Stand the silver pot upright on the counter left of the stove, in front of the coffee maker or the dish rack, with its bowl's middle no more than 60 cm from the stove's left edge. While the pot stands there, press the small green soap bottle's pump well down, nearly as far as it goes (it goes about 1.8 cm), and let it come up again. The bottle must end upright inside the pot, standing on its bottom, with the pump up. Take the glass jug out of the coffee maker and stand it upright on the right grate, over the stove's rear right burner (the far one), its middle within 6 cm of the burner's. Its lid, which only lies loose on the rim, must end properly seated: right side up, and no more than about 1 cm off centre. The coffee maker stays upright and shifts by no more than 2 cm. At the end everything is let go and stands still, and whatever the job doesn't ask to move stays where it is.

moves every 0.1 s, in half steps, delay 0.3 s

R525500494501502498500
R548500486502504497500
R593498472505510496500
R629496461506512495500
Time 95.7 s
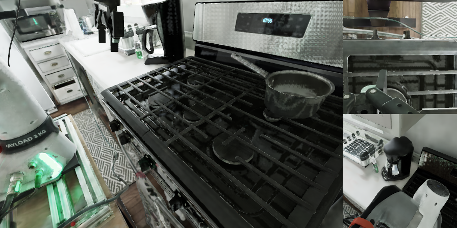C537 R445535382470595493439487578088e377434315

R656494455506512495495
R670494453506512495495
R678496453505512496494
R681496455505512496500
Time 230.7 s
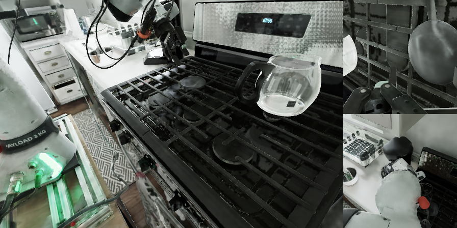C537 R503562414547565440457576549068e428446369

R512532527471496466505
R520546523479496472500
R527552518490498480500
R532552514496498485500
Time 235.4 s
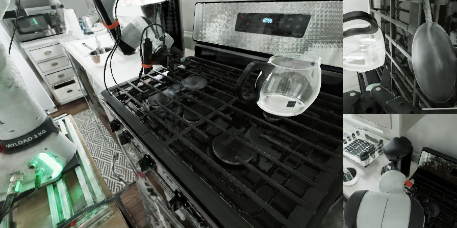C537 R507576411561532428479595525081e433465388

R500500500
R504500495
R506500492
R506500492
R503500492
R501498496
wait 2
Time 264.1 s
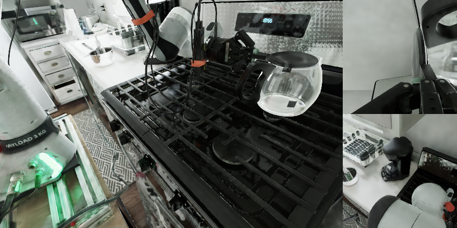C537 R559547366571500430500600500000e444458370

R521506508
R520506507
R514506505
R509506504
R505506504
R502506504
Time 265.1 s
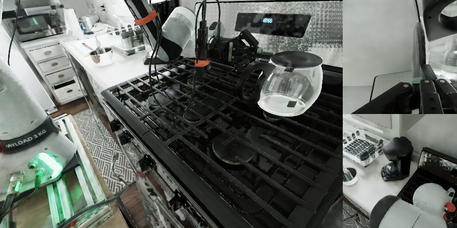C537 R562548367573500432500600500001e445458370

R499490502
R497490500
R497490500
R496492499
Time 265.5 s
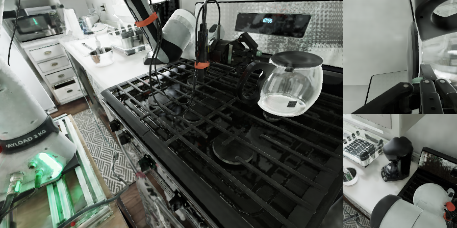C537 R562549367574501432499600500001e445459371

R495492496
R495494496
R495494496
R495494496
R494494498
R494496498
R494498498
R495500496
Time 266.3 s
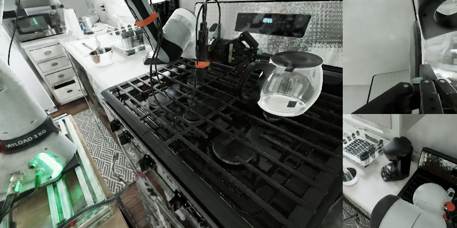C537 R563548367573500432500600500001e445459371

R495502496
R495502496
R495502496
R497500498
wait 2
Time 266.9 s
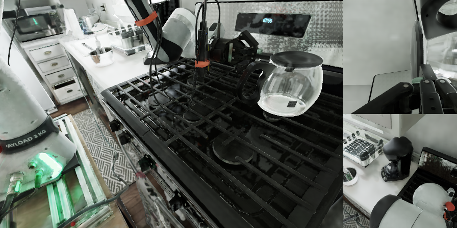C537 R562548367573500432500600500001e445459370

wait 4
R498506503
R494512508
R490514513
R486514519
R480512523
R478508526
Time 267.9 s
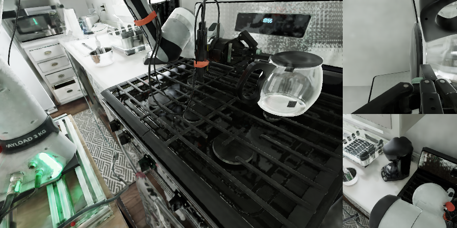C537 R561548367573500432499600500001e445458371

R475506526
R476502525
R480482520508500506514
R485462516516500515508
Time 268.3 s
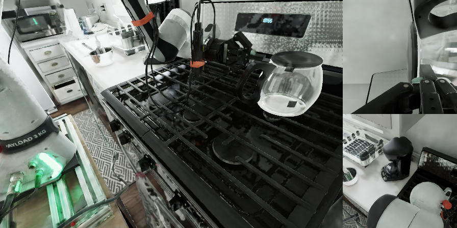C537 R558549371573501432499600500001e443458372

R489440512525500526517
R491426508532500537509
R499428502536500542515
R504436495537500540506
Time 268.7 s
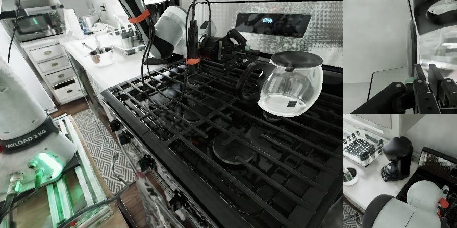C537 R555547374572507431496600505011e440454369

R510452490539500542513
R517466488542502544508
R523472490542502547513
R532468494544502545507
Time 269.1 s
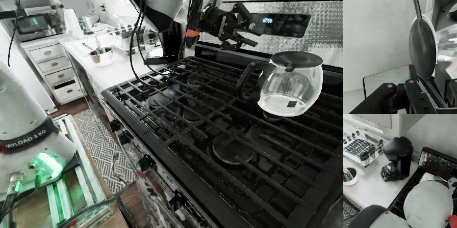C537 R555536374566534434477594525029e434445359

R541466498545500544515
R544468501543500542510
R547476500544500541517
R549484502544500541509
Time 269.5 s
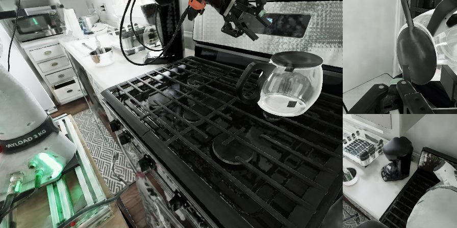C537 R556531371552563443458577548042e430440351

R553492502546500539517
R558498503547500538509
R560504500546502539516
R561508498546502539509
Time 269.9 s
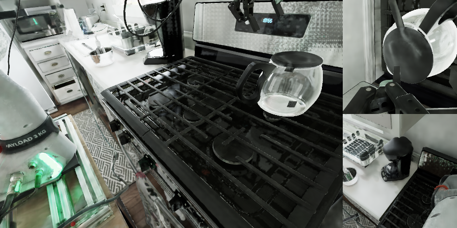C537 R558527370534585460446552566060e432440346

R562510501544502538514
R562508501541502536508
R557508500533500530509
R553508502528500523500
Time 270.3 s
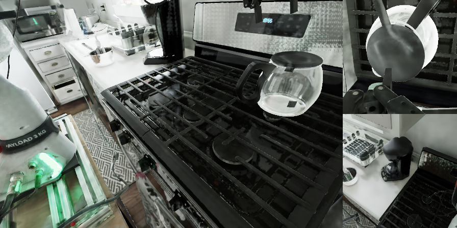C537 R562526369515597483441523578079e439443344

R545510504516498515500
R538508503511498508500
R532508504505496504500
R527506500
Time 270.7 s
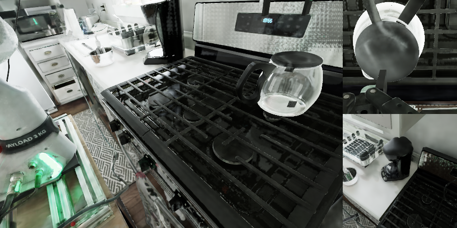C537 R565526368502600498441503581088e447448342

R524504498
R522504494
R523502492
R521500496
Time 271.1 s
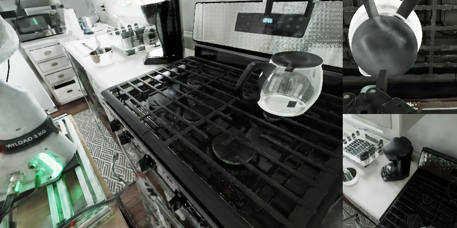C537 R566527369500600499440501580088e450451342

R514496498
R506494502
R500494503
R496494502
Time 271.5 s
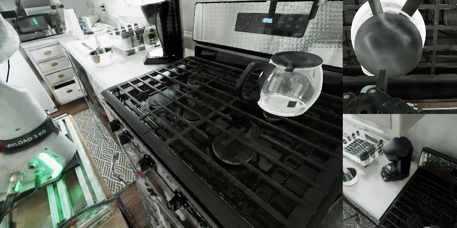C537 R569528368499600500440500580088e452453342

R496498499
R496500499
R497500498
R497500498
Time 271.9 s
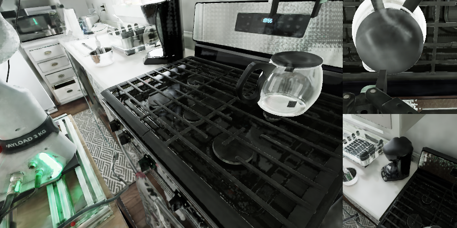C537 R570527369500600500439500580088e453453342

R497500498
R497500498
R497500498
R497500498
R497500498
R497500498
R497500498
R497500498
R497500498
R517506500502498497478
R538514503505496494478
R564522508508494489460
R588530513512492484464
R602540517515490484460
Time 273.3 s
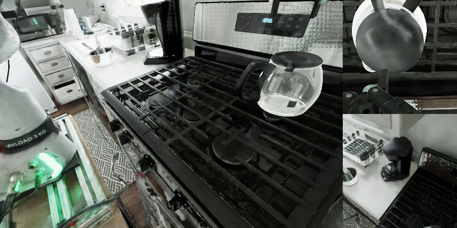C537 R570527369500600500439500579075e453454342

R607544517516490485460
R593552512514492488460
R577558510512494491468
R558560509509496492474
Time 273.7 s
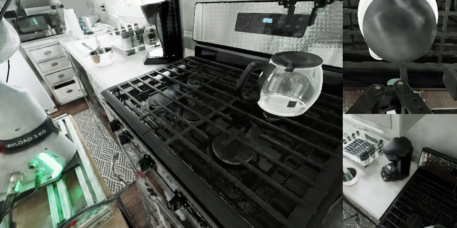C537 R579532369506600504436501577036e457458342

R546558509508496493484
R536550509506498495494
R530544507506498495500
R525538506506498495500
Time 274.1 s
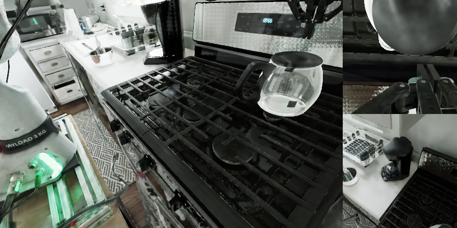C537 R585540369508599506435501576000e461463342

R522538507506498495500
R519528504505498496500
R516520505505498496500
R516512505505498496500
